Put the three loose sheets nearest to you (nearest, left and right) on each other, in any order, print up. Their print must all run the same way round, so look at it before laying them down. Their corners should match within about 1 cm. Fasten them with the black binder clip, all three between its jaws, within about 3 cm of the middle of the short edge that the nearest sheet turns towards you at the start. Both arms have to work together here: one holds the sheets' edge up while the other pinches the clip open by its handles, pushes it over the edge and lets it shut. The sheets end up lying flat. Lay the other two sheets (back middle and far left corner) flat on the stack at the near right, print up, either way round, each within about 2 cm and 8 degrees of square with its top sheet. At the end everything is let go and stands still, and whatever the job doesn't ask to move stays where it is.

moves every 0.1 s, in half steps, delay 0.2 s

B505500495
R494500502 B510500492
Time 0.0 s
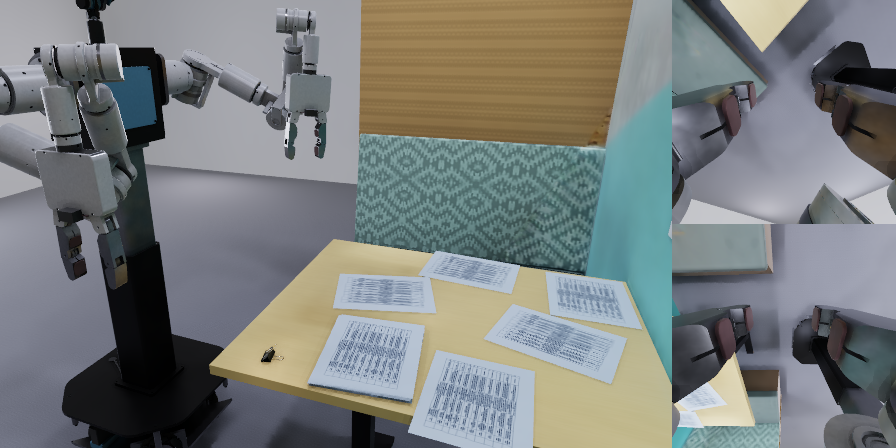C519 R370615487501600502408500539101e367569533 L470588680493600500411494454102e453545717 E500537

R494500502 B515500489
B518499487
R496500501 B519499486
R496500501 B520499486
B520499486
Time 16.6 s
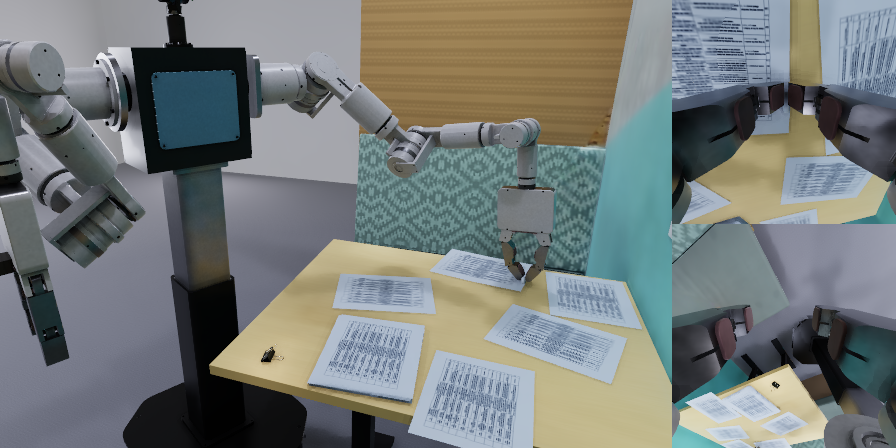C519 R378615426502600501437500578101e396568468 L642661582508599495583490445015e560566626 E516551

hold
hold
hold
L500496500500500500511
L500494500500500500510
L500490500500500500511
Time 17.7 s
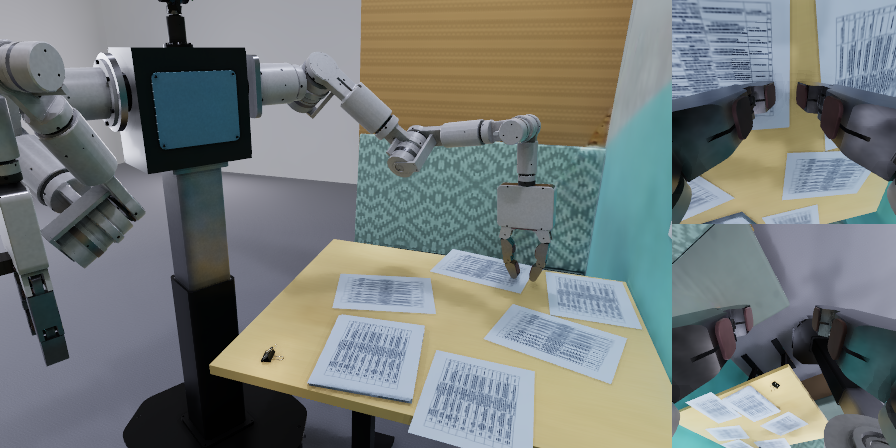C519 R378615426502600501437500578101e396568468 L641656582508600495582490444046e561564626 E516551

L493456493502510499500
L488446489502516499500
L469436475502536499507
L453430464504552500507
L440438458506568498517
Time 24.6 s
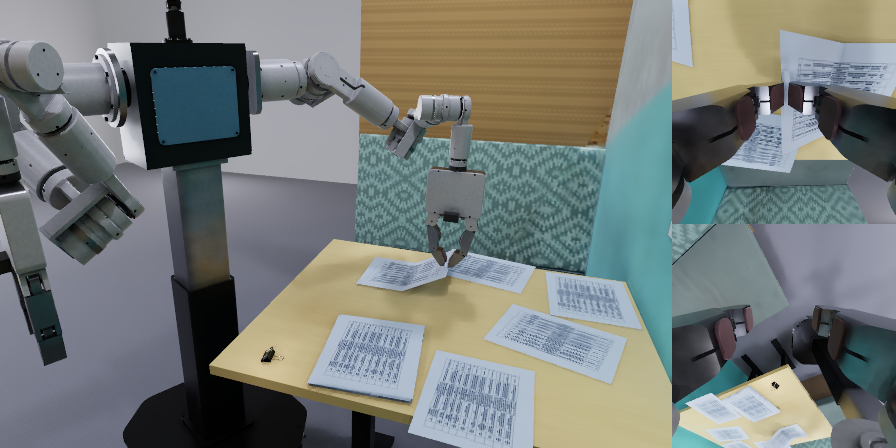C519 R378614427502600502437500578101e396568470 L586644583499600499413500549016e562551657 E516552

R501506502e507506496 L573500601501512497500
Re507504493 L567500588
Re507504493 L560500549
Re507502493 L557500518501498497500
Re509502492 L570504479
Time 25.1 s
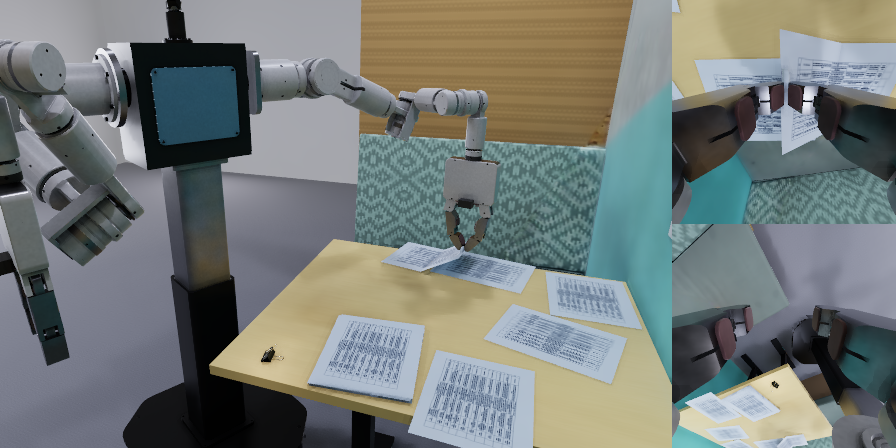C519 R378615427502600501437500578101e396568470 L604644604501600499417501555016e561542669 E516552

Re509502492 L581510455498500497500
Re509502492 L591518434494500494500e525542420
Re509502492 L595530434494500494500e521544415
Re509500492 L574532441494500494500
Re509500492 L560526452496500493500
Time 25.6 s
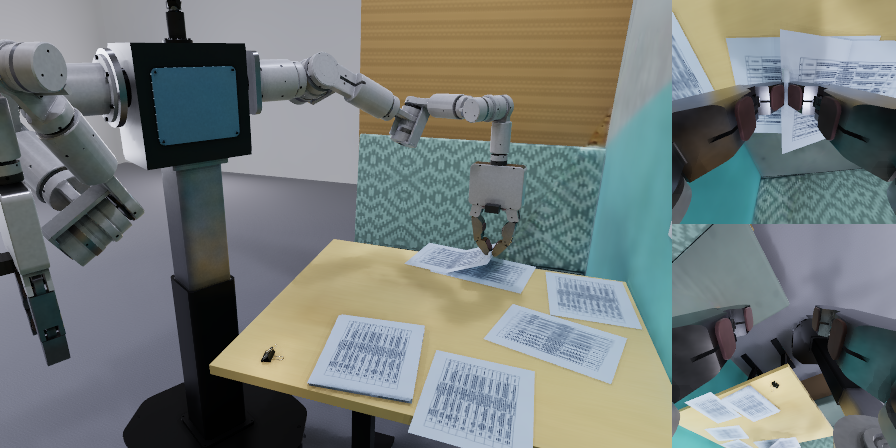C519 R378615427502600501437500578101e395568470 L627650592506600497417507555016e565546657 E516552

Re509500492 L541520468
Re509500492 L527512480498500497500
Re509500492 L514504489e505508497
Re509500492
Re509500492
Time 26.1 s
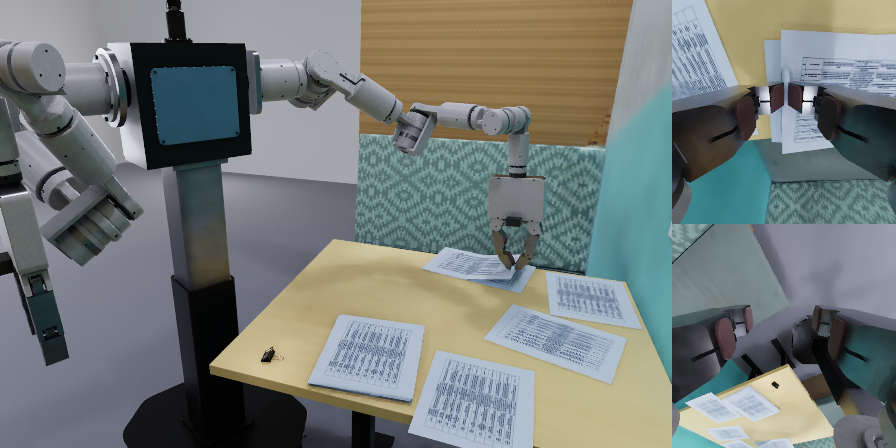C519 R378615427502600501437500578101e395568470 L635653585509599494418511555016e566549647 E516552

Re509502492
Re509502492
L505506497
L513514494
L522522486
L527528480
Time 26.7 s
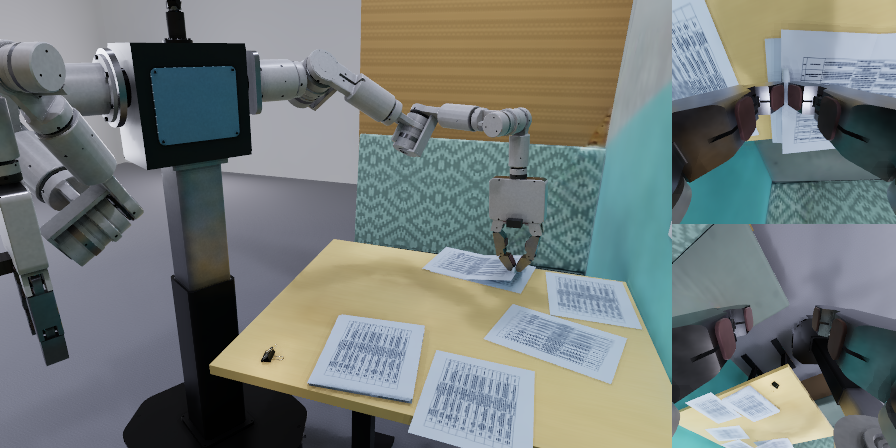C519 R378615427502600501437500578101e395568470 L637656585509599494417511555016e566550644 E516552

L521522481
L515516486
L509508492
L502502496
hold
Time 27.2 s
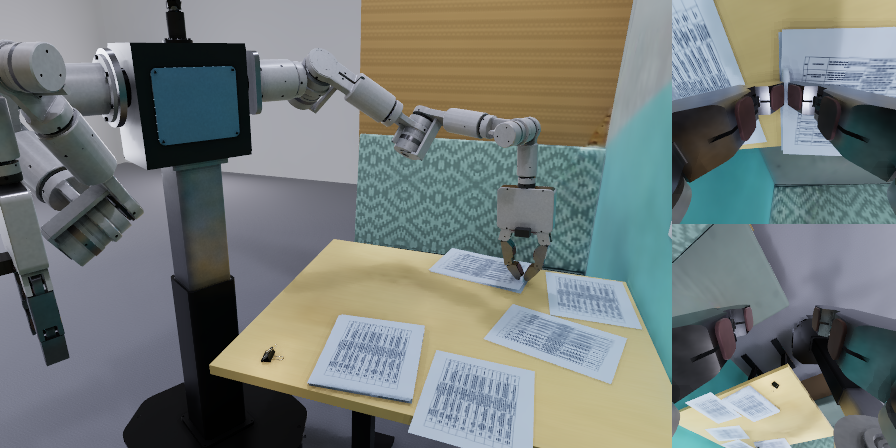C519 R378615427502600501437500578101e395568470 L641660582509599494417511555016e567551638 E516552

hold
hold
L500496500500498500510
L500494500500498500510
L500490500500500500511
L500484500500500500508
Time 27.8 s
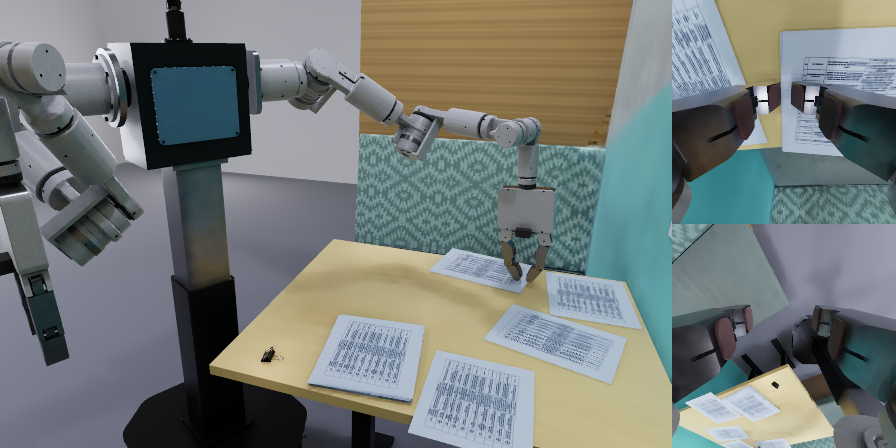C519 R378615427502600501437500578101e395568470 L641660581509599494417511555027e567550637 E516552

L500476500500500500514
L500470500500500500515
L502468499500500500505
L501466497
L497452495
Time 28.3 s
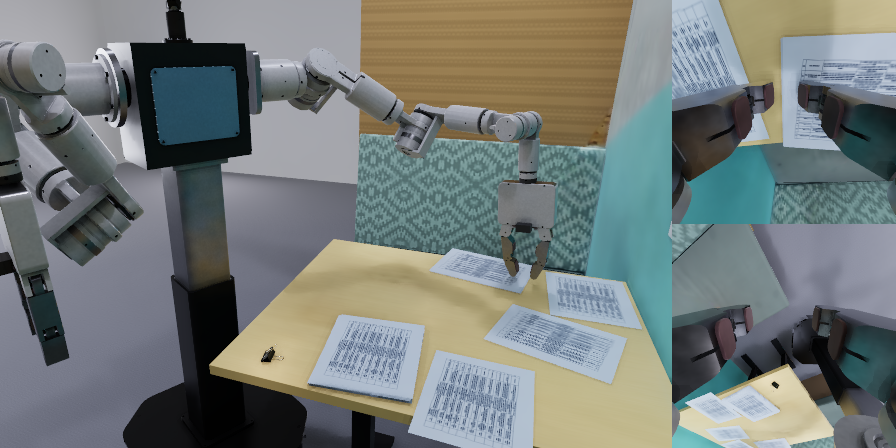C519 R378615427502600501437500578101e395568470 L641654581509599495418510556045e568548637 E516552

L496440493
L481420479501500502506
L464406463499498503508
L437434436499500503534
L412470419503500505534
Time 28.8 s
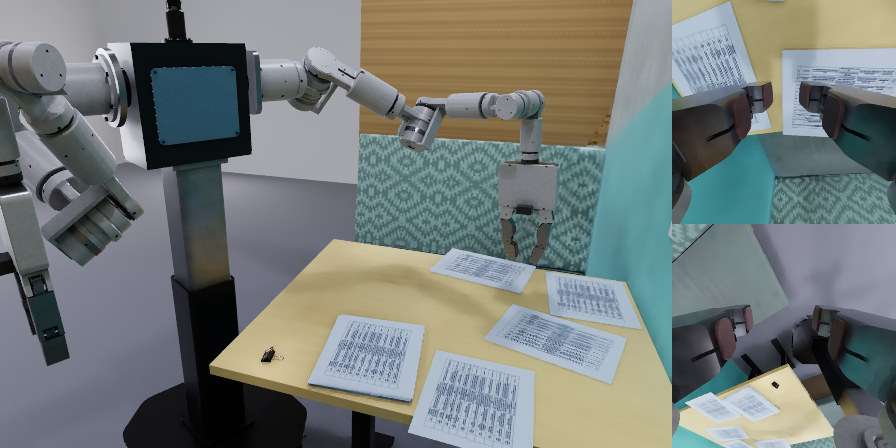C519 R378615427502600501437500578101e395568470 L635635576508600495417509554064e569544634 E516552

L394492413503500505527
L391496416503502505516
L394500428503502505506
L396500434503500505500
L414500451
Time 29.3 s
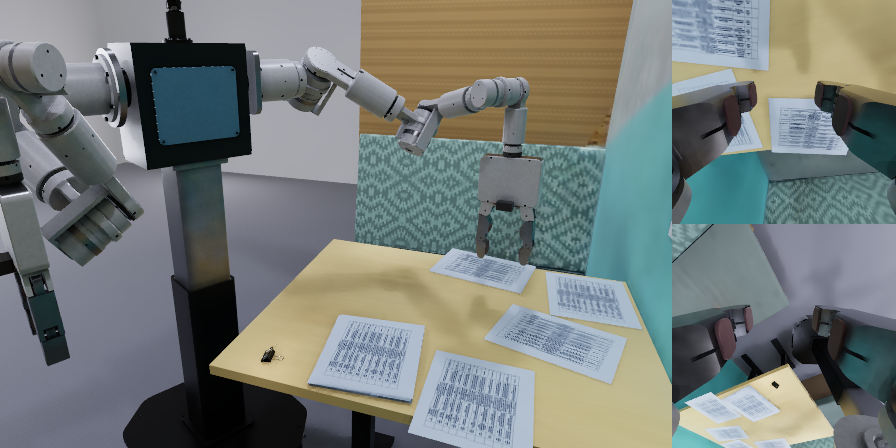C519 R378615427502600501437500578101e395568470 L608633556503600499416503554102e568547626 E516552

L429500460500502504500
L454500477
L471498485
L487498494
L496500498
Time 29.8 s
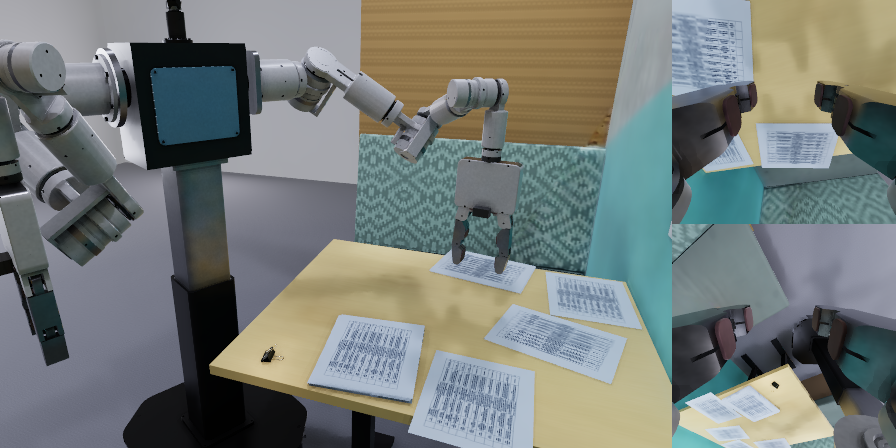C519 R378615427502600501437500578101e395568470 L595633548500600499416501555102e567550620 E516552

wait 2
B505500496
B510500492
B515500488
B518500487
B519500484
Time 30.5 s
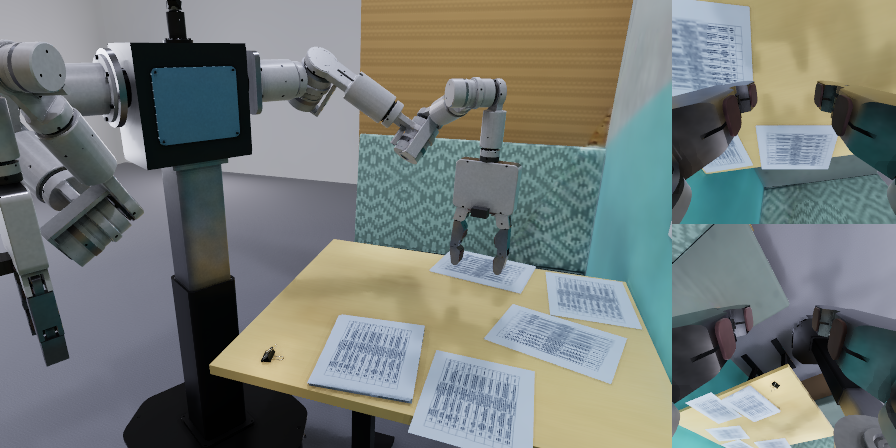C519 R378615426502600501438500578101e396568469 L595633546500600499417501555102e568550617 E516552

B520500483
B519500483
B520500483
B519501483
B519501483
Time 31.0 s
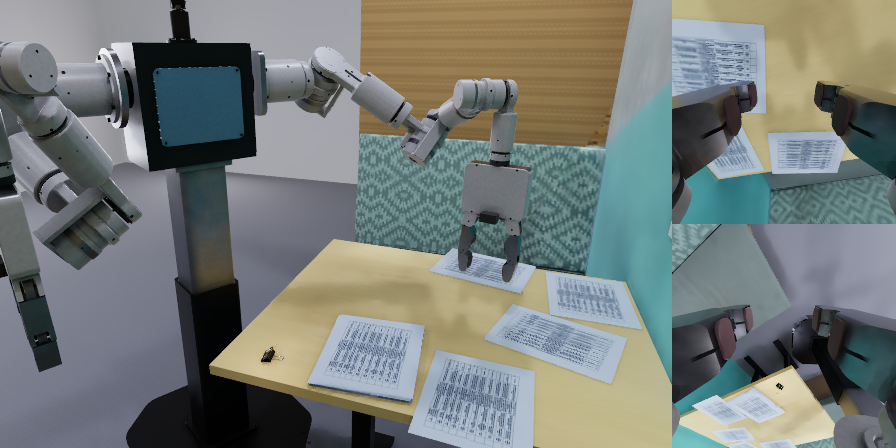C519 R377615423502600501440500580101e396568465 L598633535500600499419501558102e573551608 E516552

B519501483
B519500483
B520500483
B515500487
B510500491
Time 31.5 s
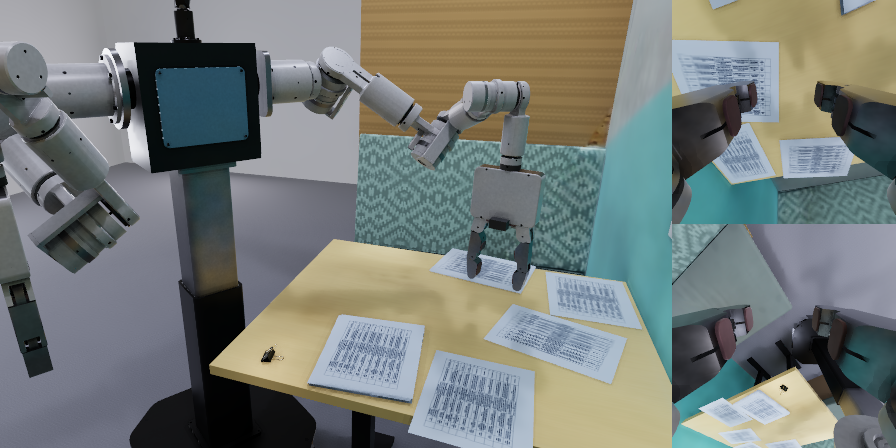C519 R376615419502600501444500583101e397568461 L601633523500600499421501561102e579551598 E516552

B505500494
hold
hold
hold
hold
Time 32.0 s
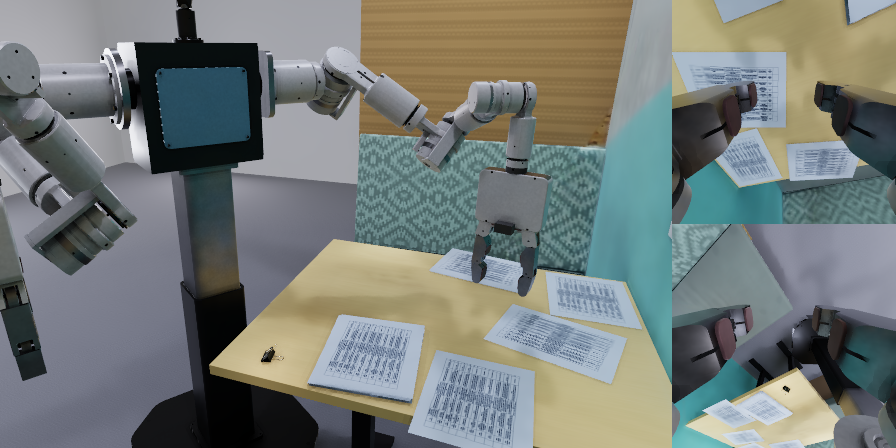C519 R375615418502600501445500583101e396568459 L601633519500600499422501562102e581551594 E516552

hold
L504506505
L507512509
L516526523502500499488
L523538533502500499488
L533556545501500502486
L541568555501500502484
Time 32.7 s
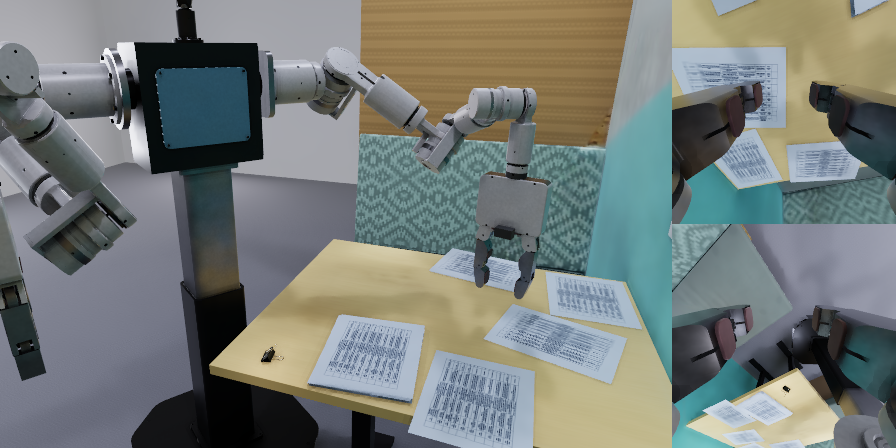C519 R375615418502600501445500583101e396568459 L604639522500600500422501563090e581553597 E516552

L534576550503498500482
L523576535502498499481
L509564518500500500492
L502550509
L500532503500500500506
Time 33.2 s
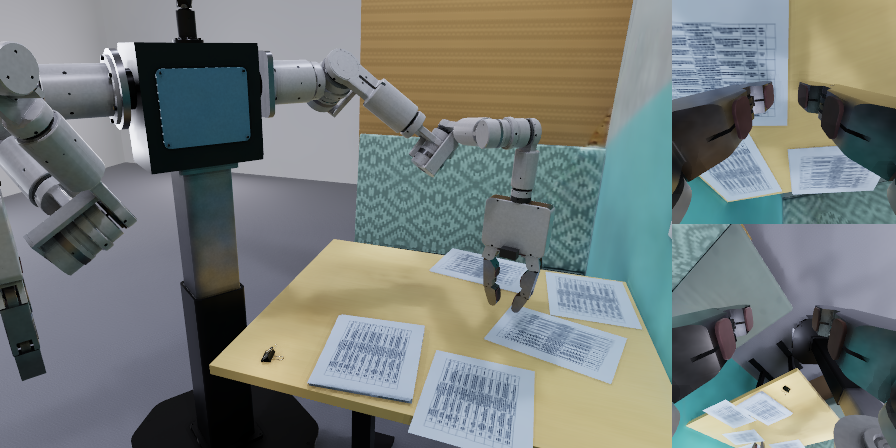C519 R375615418502600501445500583101e396568459 L611657532500600500422500562042e580558605 E516552

L498522501
L500514500500500500494
L500508500500500500490
L500506500500500500489
L500504500500500500494
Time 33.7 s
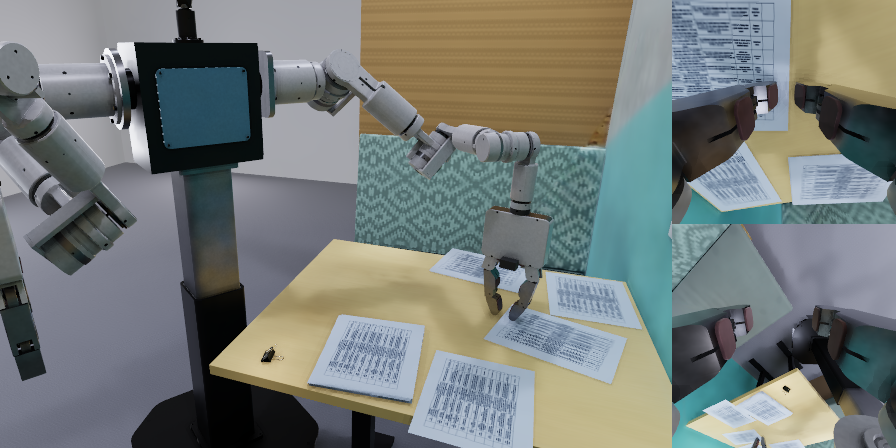C519 R375615418502600501445500583101e396568459 L612662532501600500421501562030e579560606 E516552

L500504500
L500504500500500500489
L500504500500500500492
L498506501501500502505
hold
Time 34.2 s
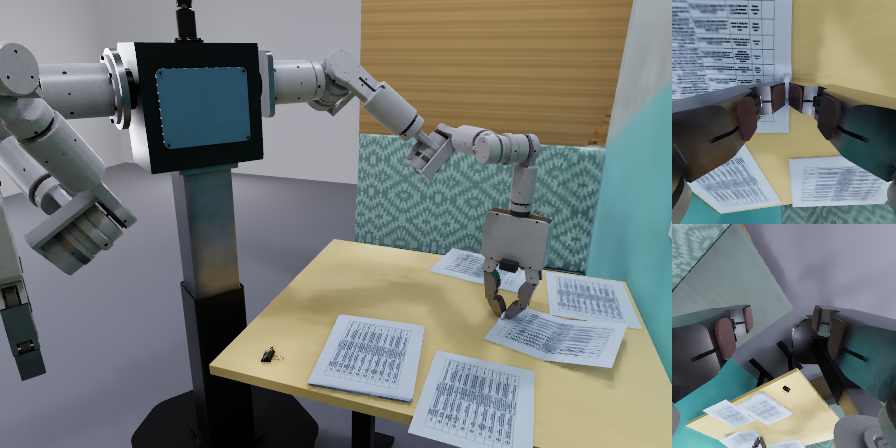C519 R375615418502600501445500583101e396568459 L612664532501600500421501562016e578560606 E516552

hold
L502490499
L500480500
L500470500
L502464499
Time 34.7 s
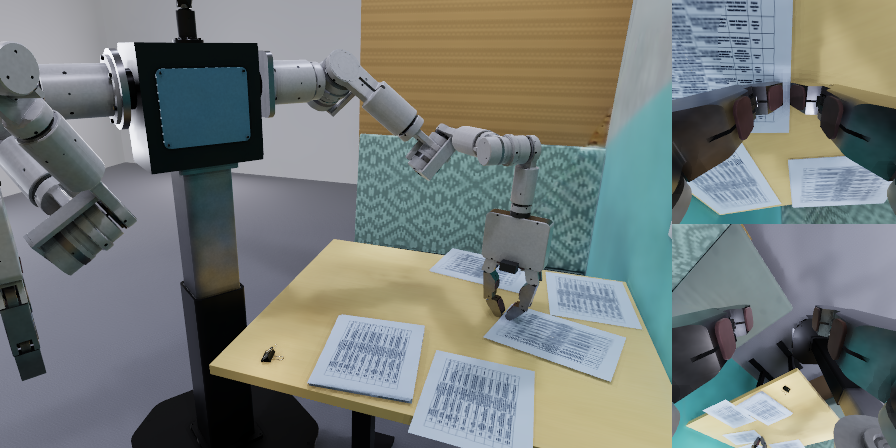C519 R375615418502600501445500583101e396568459 L611662533500600501422499562016e579560605 E516552

L502466499
L502472499
L502484499
L502494499
hold
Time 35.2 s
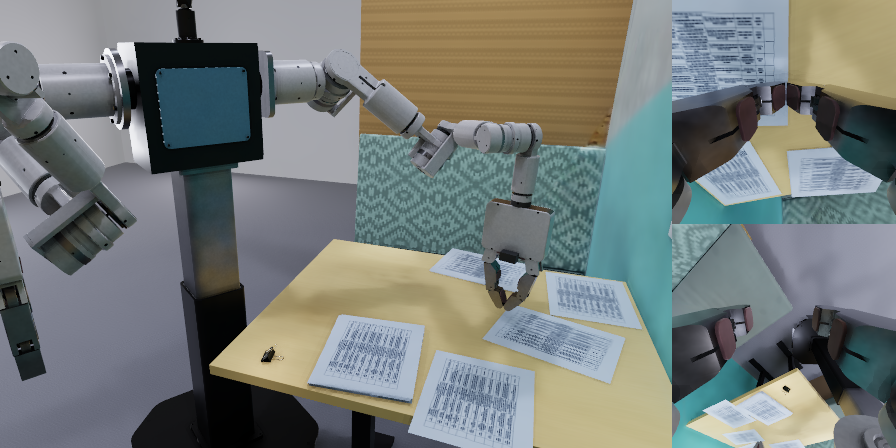C519 R375615418502600501445500583101e396568459 L611656532500600500422499562016e580558605 E516552

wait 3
L500496500500500500509
L501494502500500500509
L500490500499500498511
L500486500499500498508
L500476500500500500515
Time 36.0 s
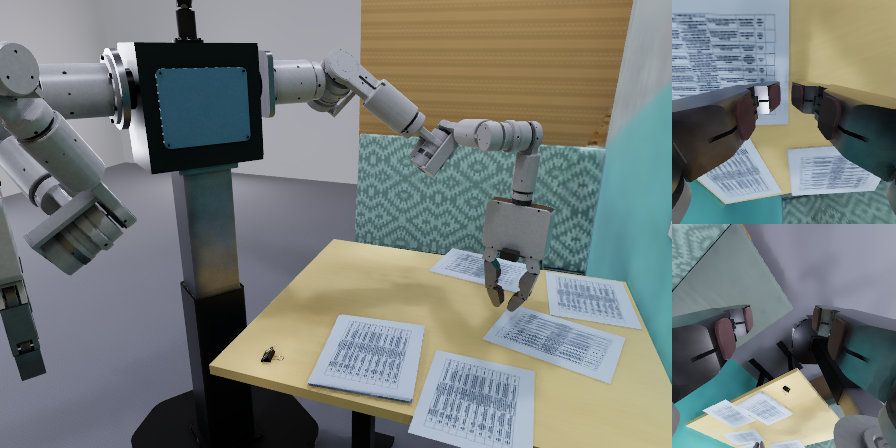C519 R375615418502600501445500583101e396568459 L611654532500600500422500562033e580557605 E516552

L501470502500500500514
L503470498
L502476499
L496460495
L494442492
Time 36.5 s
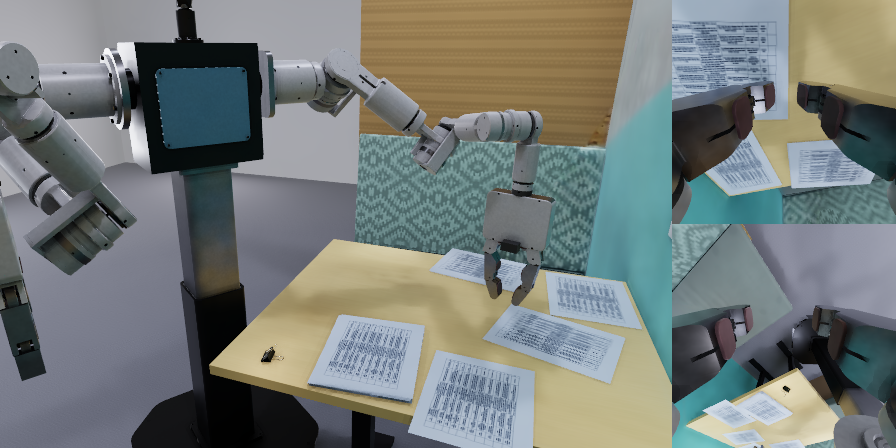C519 R375615418502600501445500583101e396568459 L611647532500600500422500562045e581554603 E516552

L482434468500500500540
L469432451500500500540
L461458441500500500530
L461484444500500500516
L469496461498502501505
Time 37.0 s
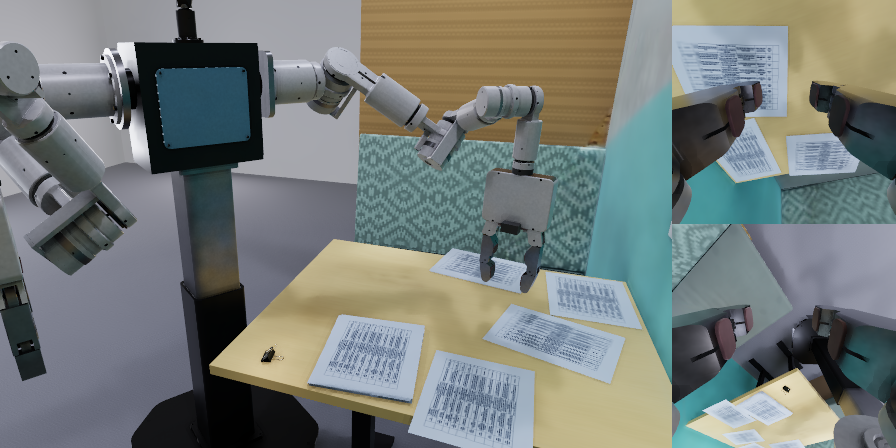C519 R375615418502600501445500583101e396568459 L605634523500600500421500561099e582550597 E516552

L481498476
L491500489
L498498497
hold
hold
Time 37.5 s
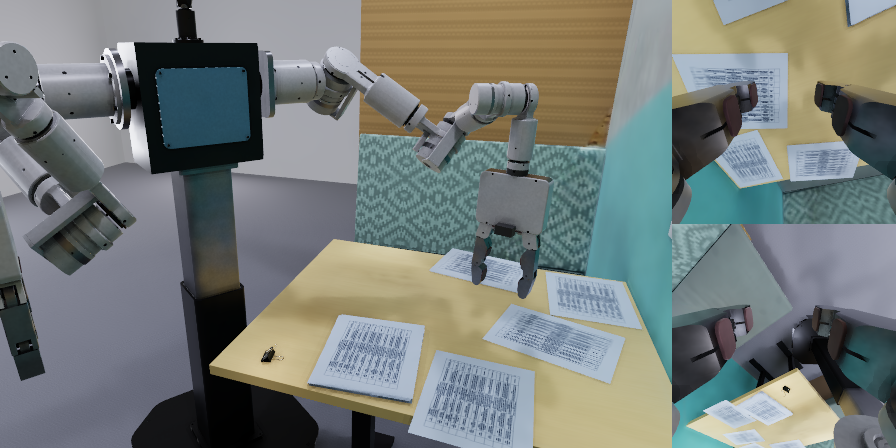C519 R375615418502600501445500583101e396568459 L601634518500600500422500562101e581551591 E516552

hold
L499510498502500499496
L498520497
L491544492500500500488
L487566490500498500484
L485586491500498500480
L487596493500500500476
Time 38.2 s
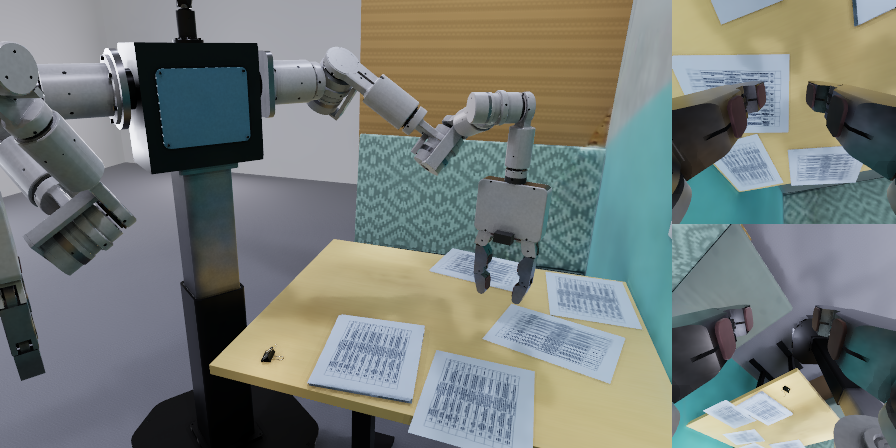C519 R375615418502600501445500583101e396568459 L600642516501600500421501562082e579554591 E516552

L490584500501500502491
L494564502501500502491
L498540501
L498526501
L498516501500500500493
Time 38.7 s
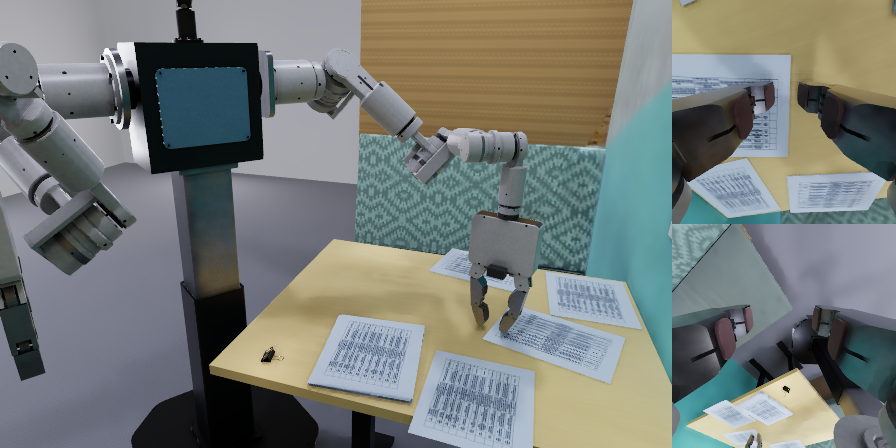C519 R375615418502600501445500583101e396568459 L599660515500600500421500561045e576562592 E516552

L500510503500500500489
L498506501500500500489
L498504501500500500489
L498506501501500502492
L500504500501502502490
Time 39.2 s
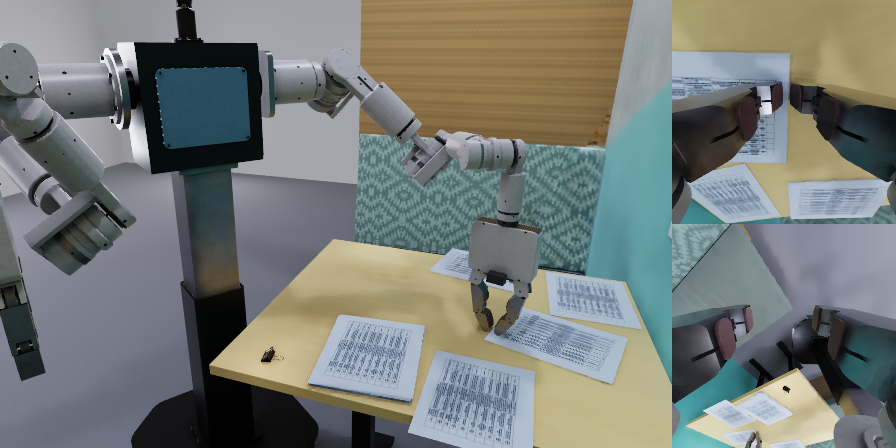C519 R374615418502600501445500583101e396568459 L599663515501600500421501561020e575563592 E516552

L498506501
L500506500
hold
hold
L498490501
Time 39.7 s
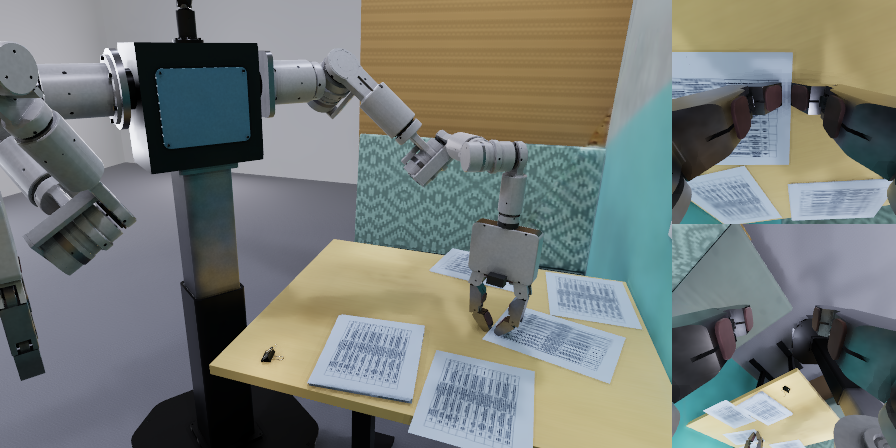C519 R375615418502600501445500583101e396568459 L599664515500600500421500562015e575563591 E516552

L498480501
L500470500
L502462499
L502466499
L502472499
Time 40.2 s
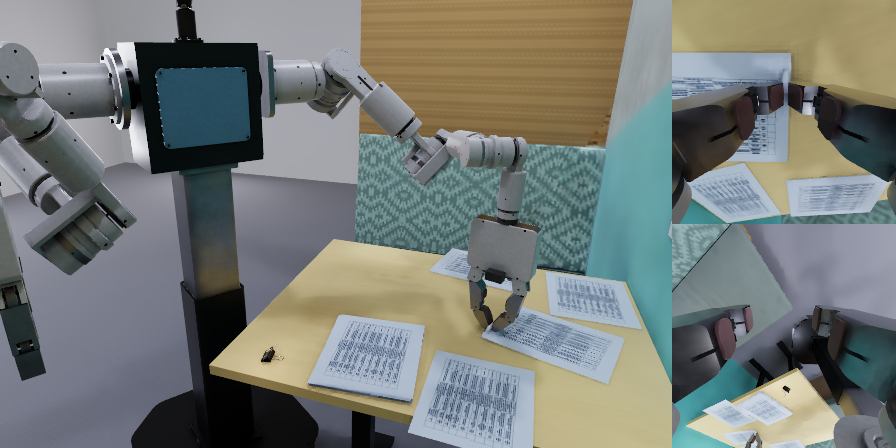C519 R375615418502600501445500583101e396568459 L598659515500600501422499562015e576562591 E516552

L499484498
L500494500
hold
hold
hold
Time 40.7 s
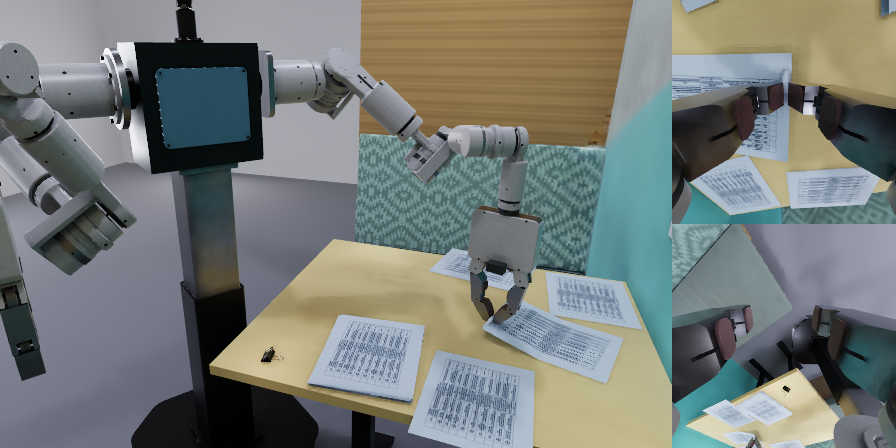C519 R375615418502600501445500583101e396568459 L598656515500600500422500562015e576560591 E516552

hold
L485490497
L469478494
L460472491
L457472491499498498500
L439464487499484498500
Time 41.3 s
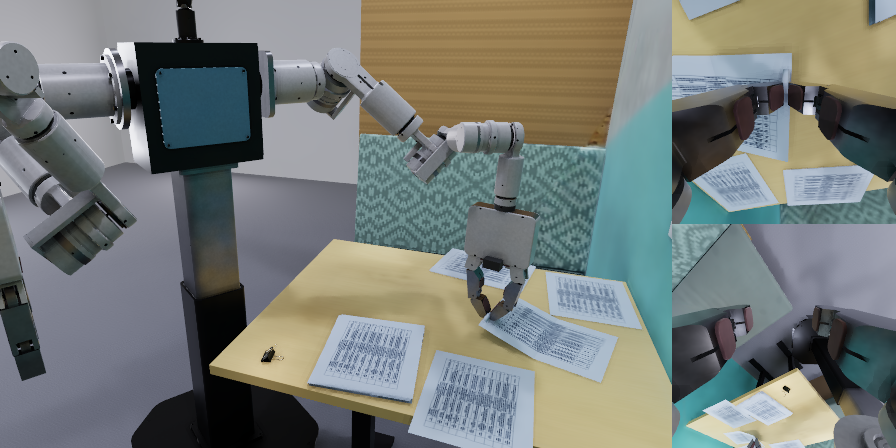C519 R375615418502600501445500583101e396568459 L594652515500600501421500561015e576561590 E516552

L419456485500472500500
L420462482500454500500
L426474484500438500500
L433486486498434501500
L440492489498432501500
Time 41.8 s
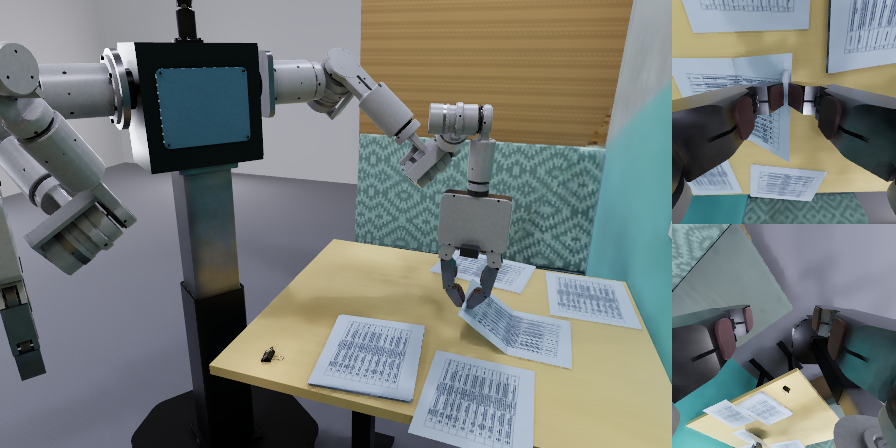C519 R375615418502600501445500583101e396568459 L574643511501600501403500523015e570566584 E516552

L444496491500432500500
L444498491500434500500
L443500492498434501500
L445502492498432501500
L444502493500432500500
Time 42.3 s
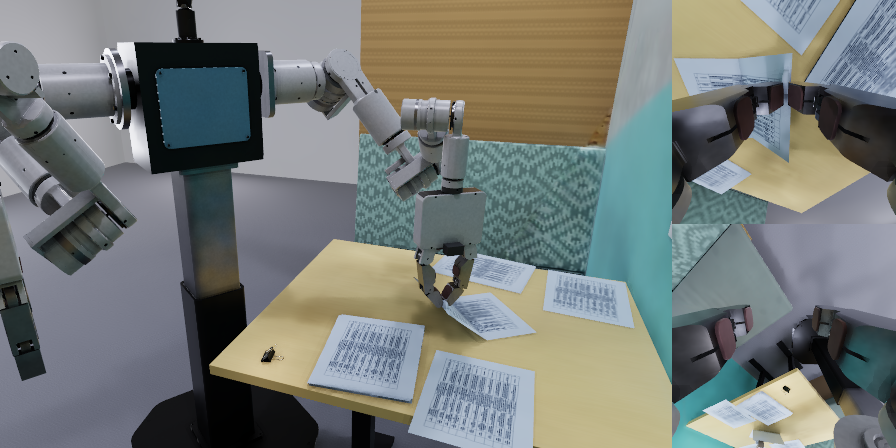C519 R375615418502600501445500583101e396568459 L561642510501600501407501464015e561574578 E516552

L443500492500432500500
L439500490498432501500
L436500490498432501500e412542460
L435500480498440501500e413534457
L435500470497448502500
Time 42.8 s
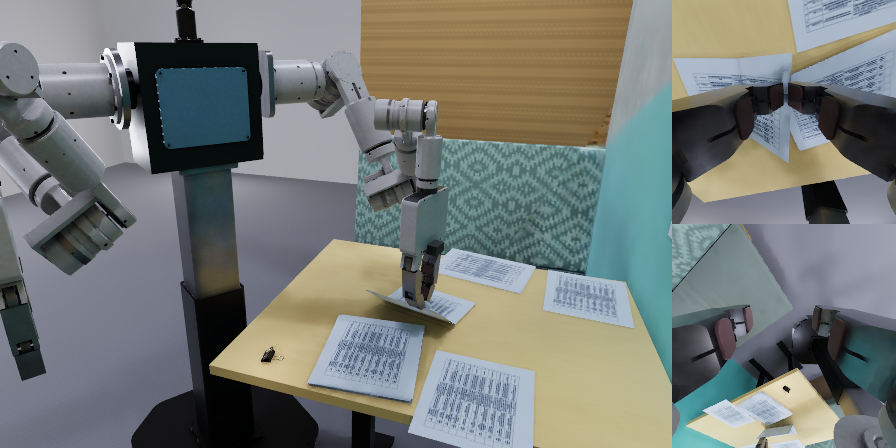C519 R375615418502600501445500583101e396568459 L546642507501600500454501411015e544583568 E516552

L450500433497470502500
L462502403497492502500
L469506387496498501500
L468514382496500501500
L469526387496500501500
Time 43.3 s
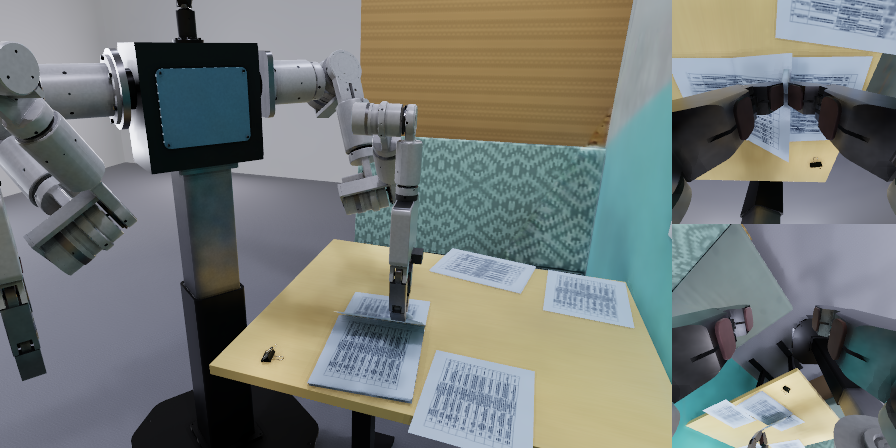C519 R375615418502600501445500583101e396568459 L535643489499600497472497404015e532583557 E516552

L473534391493500501500
L478532410493500501500e507472477
L481530431494500502500e514472482
L492526448
L492528461
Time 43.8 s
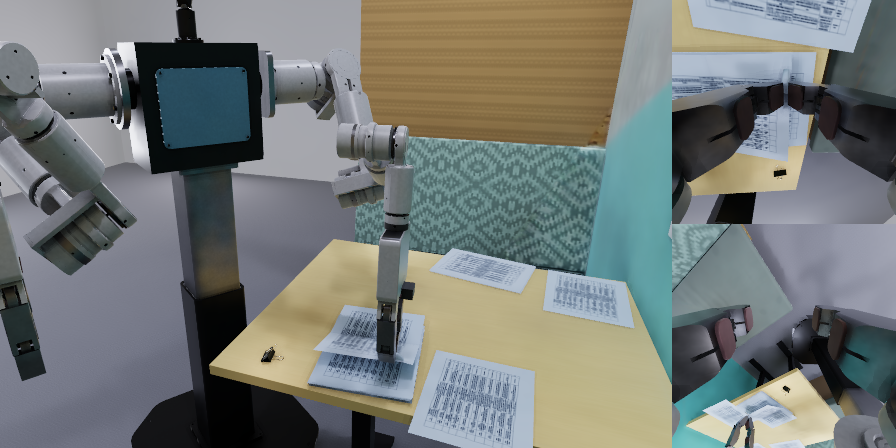C519 R375615418502600501445500583101e396568459 L528652461498600491472491404015e530575547 E516552

L490524465
L491524466e509472483
L493518472e516472488
L500512480
L501508492
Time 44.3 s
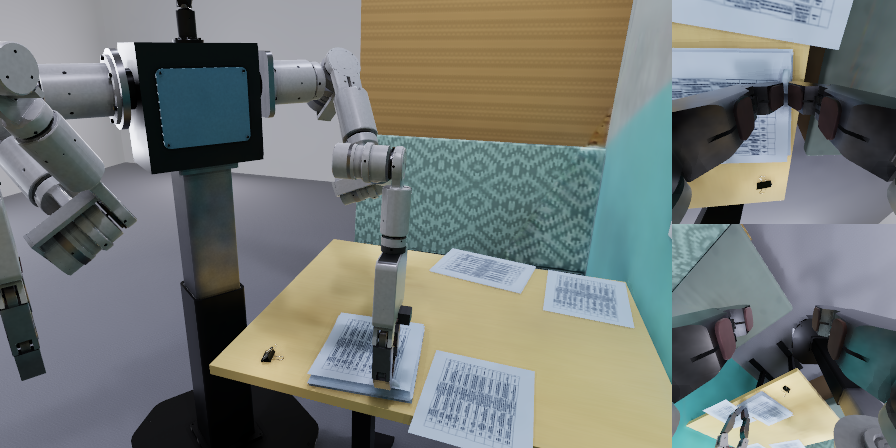C519 R375615418502600501445500583101e396568459 L525658453497600491472491405015e530570543 E516552

hold
hold
hold
L499496498500500500511
L500494500500500500511
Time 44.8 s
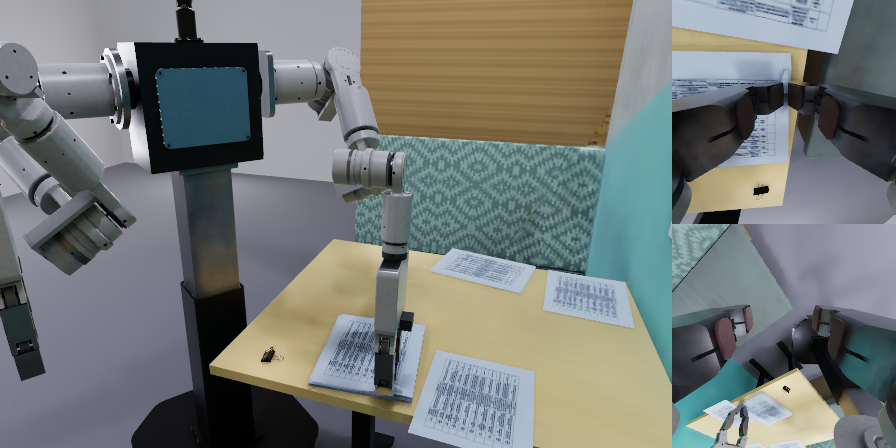C519 R375615418502600501445500583101e396568459 L526659452498600491473491404015e531568542 E516552

L500488500500500500511
L500486500500500500508e520484499
L500478500500500500515e524480499
L507470499499500498514
L503468498
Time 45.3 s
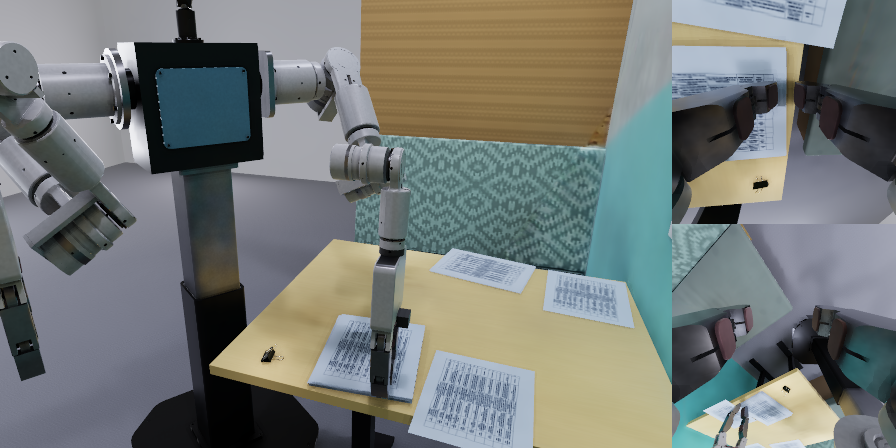C519 R375615418502600501445500583101e396568459 L525655452498600491472491404045e533566541 E516552

L502468499
L506456501e522468493
L511446501e528460490
L545432508503504498509
L567424513503504498509
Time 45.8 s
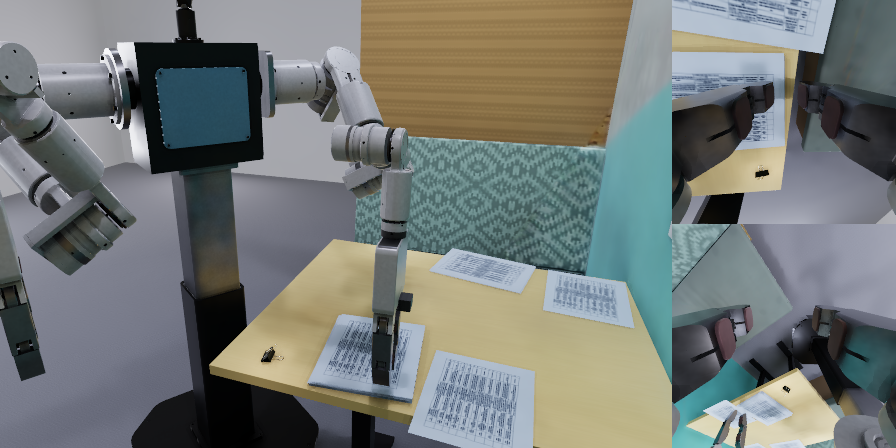C519 R375615418502600501445500583101e396568459 L526645452497600491472490404046e538560541 E516552

L596446521503504498530
L617474532504506499529
L625490542504504499528
L624494547503504498518
L622498554505504496507
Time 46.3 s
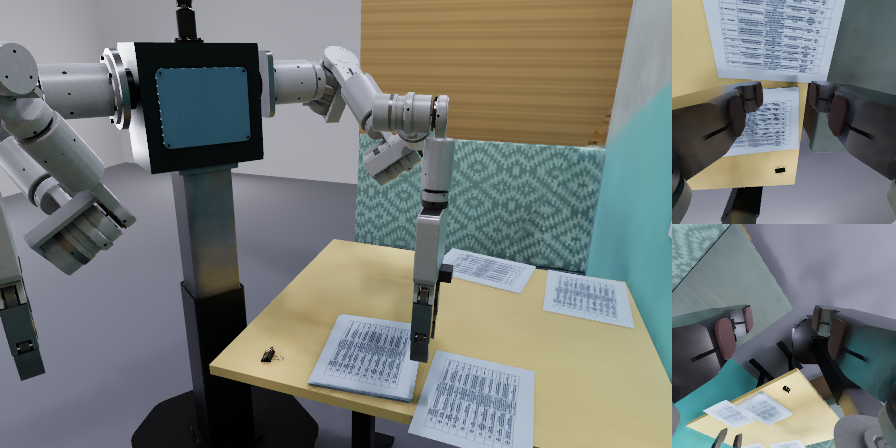C519 R375615418502600501445500583101e396568459 L554634460499600495466495406098e550550544 E516552

L622498557506504498500
L612498557504504499500
L602498555504504499500
L580500546
L564498539502502499500
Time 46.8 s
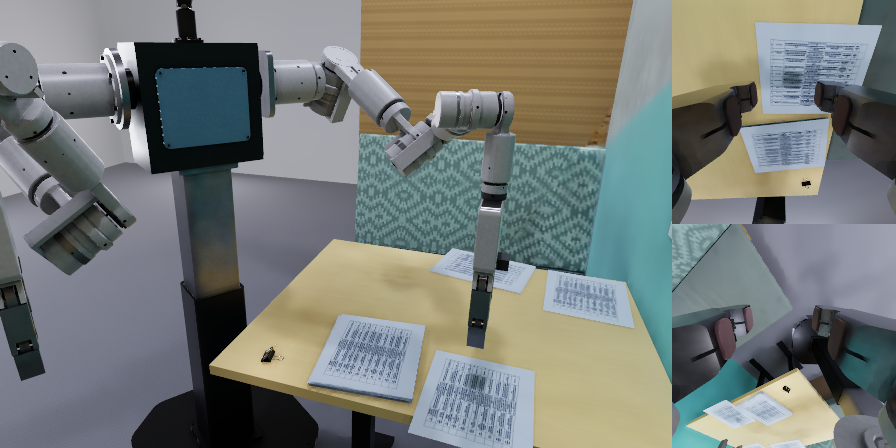C519 R375615418502600501445500583101e396568459 L580635474500600499461500408101e560546551 E516552

L541498526
L526498517e501500502
L513500507e493502495
hold
hold
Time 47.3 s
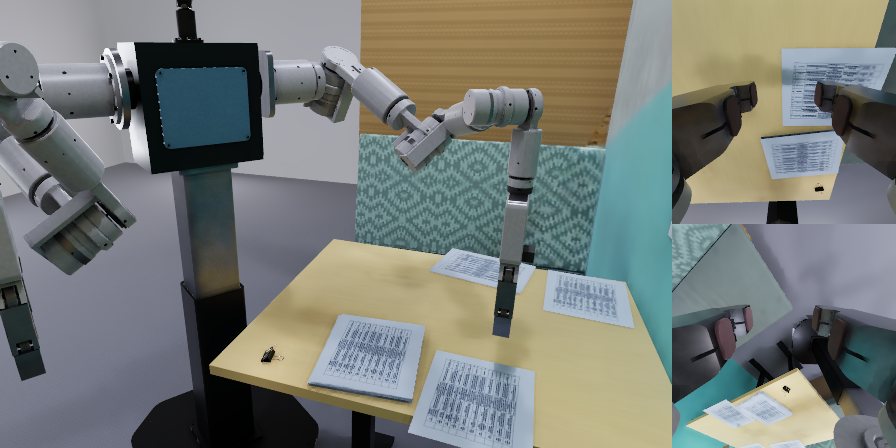C519 R375615418502600501445500583101e396568459 L592634480501600500461500408101e564544555 E516552

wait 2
L494508502503500500496
L491518505
L481542508500500500487
L473564511500500500484
L468586515500500500481
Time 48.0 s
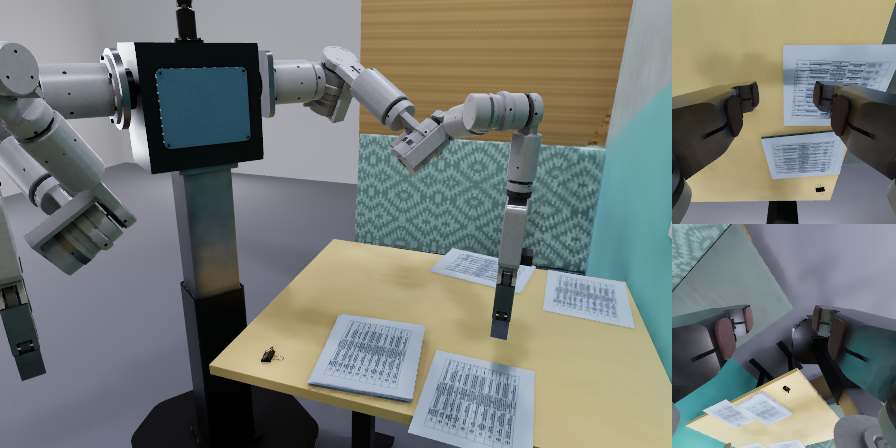C519 R375615418502600501445500583101e396568459 L588638480501600500461501408075e563548556 E516552

L470596514500500500476
L480584510501500502493
L494564505501500502489
L500540503
L500524503
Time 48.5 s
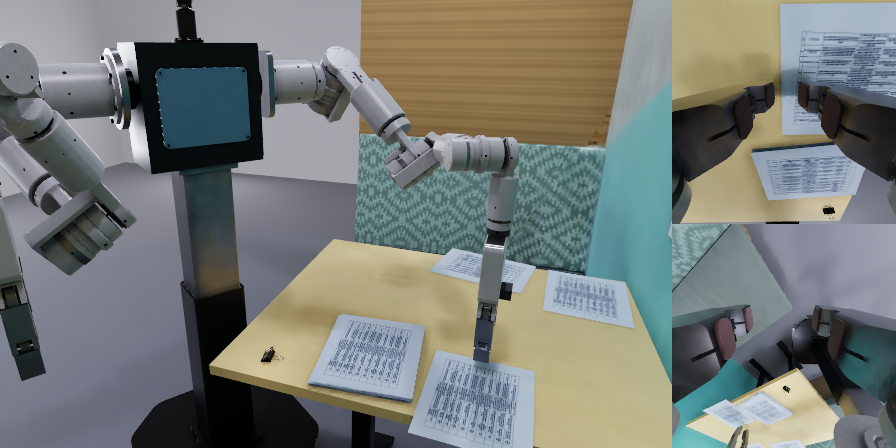C519 R375615418502600501445500583101e396568459 L584659483500600501461501408045e561560560 E516552

L500516500500500500489
L500510500500500500489
L500506500500500500496
L500504500500500500490
L500506500500500500494
